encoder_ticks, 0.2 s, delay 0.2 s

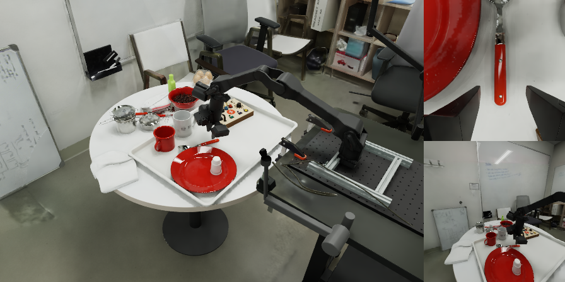R joints 9 159 128 -50 -2 -54, 534 92 65, 14 5 -99, 89 -44 10, 45. Camera -165 932 915, 49 -60 -63, -77 -64 1
2155,3859,3503,1475,2030,1429,45

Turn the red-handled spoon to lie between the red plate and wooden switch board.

2157,3892,3526,1485,2030,1432,31
